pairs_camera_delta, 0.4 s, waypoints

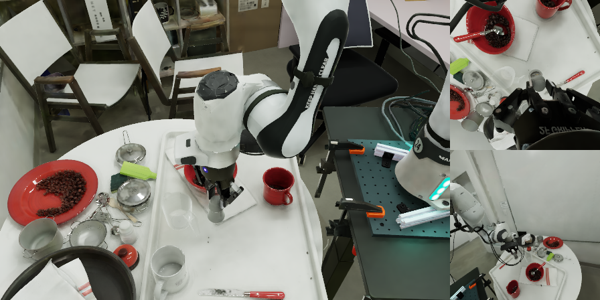R -19 117 845, -2 68 73, 76 49 -43, 33. Camera 875, 0 -70 -71

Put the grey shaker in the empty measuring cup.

position x=-55 y=-12 z=+17 rotation rx=-1.7 ry=+6.0 rz=+4.3 grip=-33
